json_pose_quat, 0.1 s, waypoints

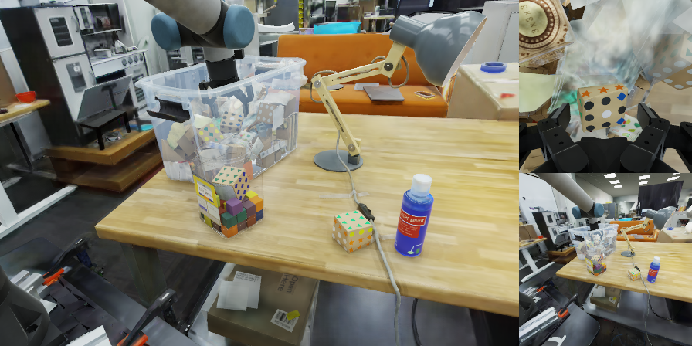R 663 102 177, 12 0 -99, 40 -91 5, 78. Camera 4 -464 458, 71 52 -48, 56 -82 -6
{"arm": {"position": [0.663, 0.102, 0.177], "rotation": [0.014, 0.976, 0.207, 0.061], "gripper": 0.078}}

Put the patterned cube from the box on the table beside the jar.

{"arm": {"position": [0.660, 0.102, 0.167], "rotation": [0.012, 0.976, 0.210, 0.056], "gripper": 0.077}}
